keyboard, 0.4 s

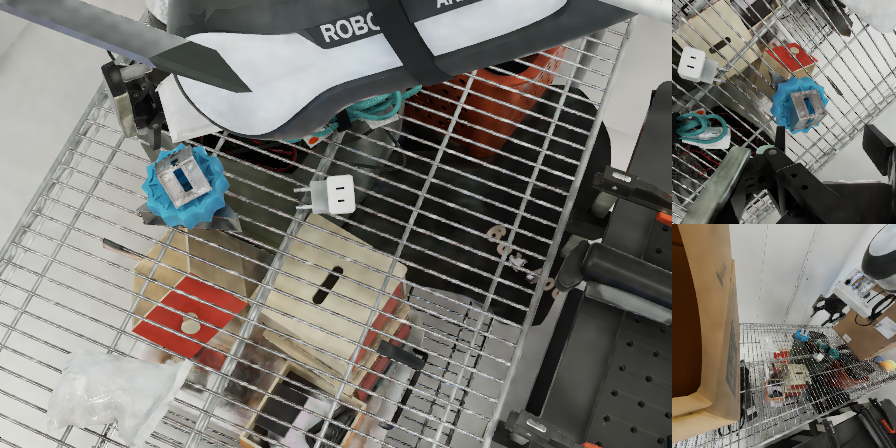R -122 651 358, -19 98 -10, -88 -21 -43, 66. Camera 845, 0 92 38, 100 0 0

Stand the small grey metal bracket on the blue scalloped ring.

> d3 r2 s1 x1
